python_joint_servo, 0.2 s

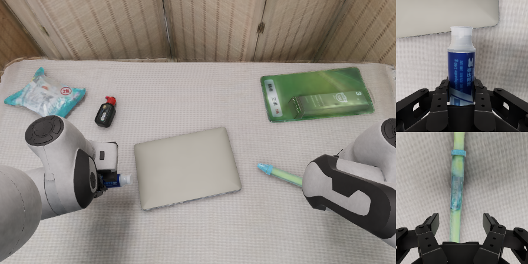R joints 30 -3 -39 -156 -4 154 51, 396 -313 103, 0 0 -100, -98 21 0, 65. L joints 43 -12 -40 -168 -21 158 55, 323 299 88, -1 0 -100, -97 -23 1, 28. Camera 144 -18 886, 41 9 -91, 15 -99 -3
right.servo_j([0.517, -0.045, -0.688, -2.729, -0.066, 2.696, 0.888])
right.gripper.move(0.065)
left.servo_j([0.749, -0.205, -0.702, -2.939, -0.363, 2.752, 0.953])
left.gripper.move(0.028)

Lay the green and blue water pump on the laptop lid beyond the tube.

right.servo_j([0.509, -0.034, -0.699, -2.716, -0.051, 2.688, 0.863])
left.servo_j([0.733, -0.226, -0.720, -2.936, -0.387, 2.736, 0.908])
left.gripper.move(0.000)
